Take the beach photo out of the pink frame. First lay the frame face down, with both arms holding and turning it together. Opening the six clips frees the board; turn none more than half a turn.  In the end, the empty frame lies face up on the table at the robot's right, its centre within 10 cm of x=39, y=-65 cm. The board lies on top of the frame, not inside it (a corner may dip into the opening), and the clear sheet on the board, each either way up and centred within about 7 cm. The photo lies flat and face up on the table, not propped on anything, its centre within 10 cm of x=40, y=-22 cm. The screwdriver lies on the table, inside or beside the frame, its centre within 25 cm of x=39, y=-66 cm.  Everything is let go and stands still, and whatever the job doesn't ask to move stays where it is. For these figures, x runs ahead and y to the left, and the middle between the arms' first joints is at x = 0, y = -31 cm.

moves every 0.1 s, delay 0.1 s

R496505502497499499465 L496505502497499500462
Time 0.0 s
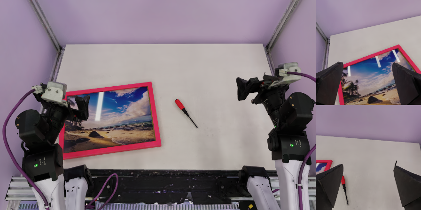C560 R573650365480502598598506520087 L432654354520506598597511480087

R492510504495499498465 L493510505494498500462
R483523508488497494475 L484522511487497499473
R477532512483496491500 L477531515481495499500
R470543516477496488500 L469541519475494500500
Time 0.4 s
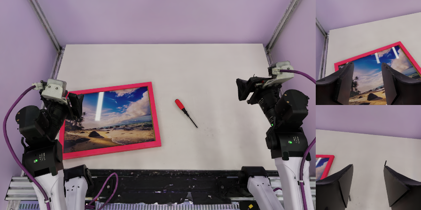C560 R567657367474513596597505526052 L428661357515517597598507484050

R468547518474496485500 L468545520472495501500
R467548519472496484500 L466547520471495501500
R468548519472497483500 L463548520470494502500
R469546518473497483500 L460547520470493502500
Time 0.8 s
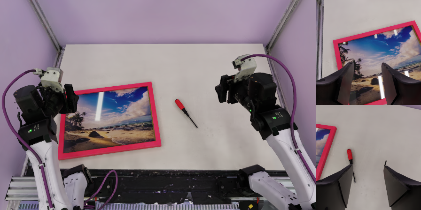C560 R553677374470548582594501534052 L417679366511549587599498489050

R467547517473496484500 L458545520470492503500
R465544517473495485500 L456544519470492504500
R464544518473495486500 L456543519470492504500
R463546517471494486500 L455543519469492504500
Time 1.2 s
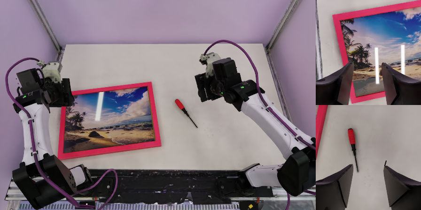C560 R541695380475576560591497542052 L406697374506576565600494498050

R463547514470494486500 L455544518468492503500
R464549512471494487500 L457545516469492503500
R466550509472494488500 L459547514470492502500
R473547504477495490500 L467544508475493502500
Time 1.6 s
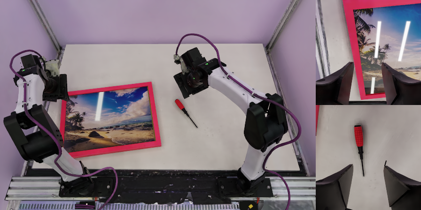C560 R528714388485593533587497549052 L393715383501593537600496507050

R479542501481496492500 L474539505480494502500
R488529497487498496500 L484526499487496501500
R493517497492499498500 L489515499493497501500
R497504497496500500500 L493503498498497501500
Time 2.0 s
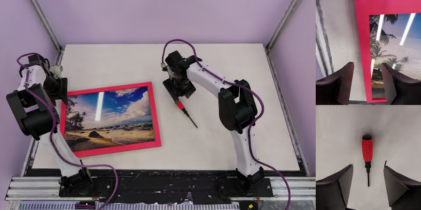C560 R523727390491598518585498552052 L388728385499598521599499511050

R497496499 L495497498
R496493500 L495494499
R496493500 L496494499
R497493499 L496494498
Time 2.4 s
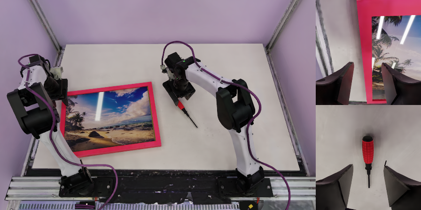C560 R523729389492598517585498552052 L387729385498598520599499511050

R497494499 L496494498
R498495498 L497494498
R499497498 L498495499
R500499498 L500494500
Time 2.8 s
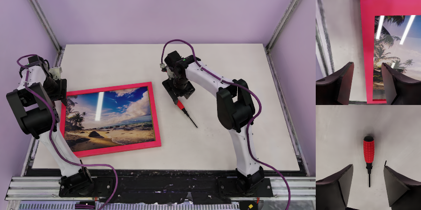C560 R522727390491598517585499553052 L386729385498598520599500513050

L500495500
L500495501
L500496500
L500496500
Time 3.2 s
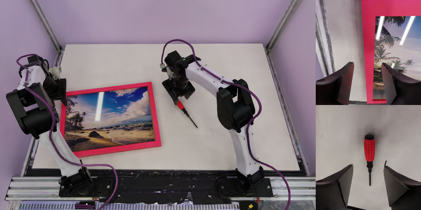C560 R523727389491598516585500553052 L386728385498598520599500513050

L500497500
L500497500
L500497501
L500497501
L500497501
L500498501
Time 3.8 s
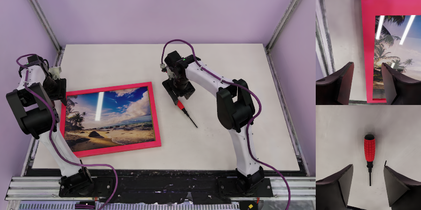C560 R523727389491598516585500552052 L386728385498598520599500513050

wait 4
R500502500
R500504500
R500509501501499500500
R501513501501498500500
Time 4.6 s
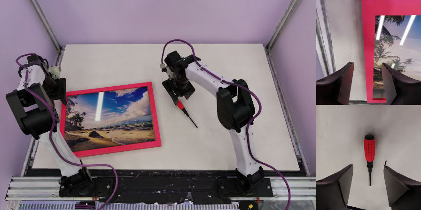C560 R522727389491598516585500552052 L386728385497598520599500513050

R502519501
R503525499499497499500
R503527499499497499500
R502527500499497499500
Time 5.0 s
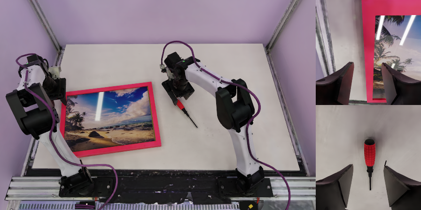C560 R522731390490598517585500553052 L386728385497598520599500513050

R502524500
R501521500
R502518499
R502515498
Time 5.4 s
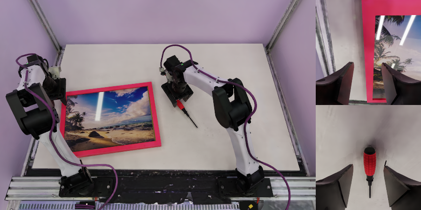C560 R521736391490598517585500553052 L386728385497598520599500513050

R503512497
R504510497
R504509496
R505509495
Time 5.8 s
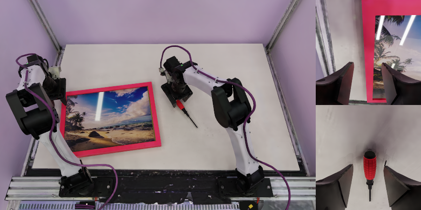C560 R521737392489598518585500553052 L386728385497598520599500513050

R505509495498498499460
R504507495498499499460
R502503498499499500460
R500501499500499500481
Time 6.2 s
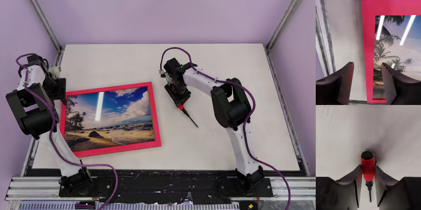C560 R522739390490598516584500554020 L386728385497598520599500513050

R501501499500500500481
R500501499500500500481
R501497499
R501493498
R501482496
R501472494
R506461488500498500490
R511451483500495500490
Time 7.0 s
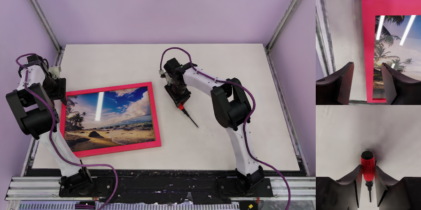C560 R522739390491598515584500555020 L386728385497598520599500513050

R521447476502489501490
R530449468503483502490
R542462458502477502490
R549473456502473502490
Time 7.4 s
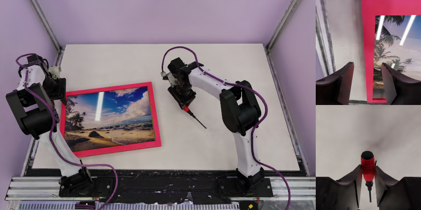C560 R529729379489599511575500566020 L386727385497598520599500513050

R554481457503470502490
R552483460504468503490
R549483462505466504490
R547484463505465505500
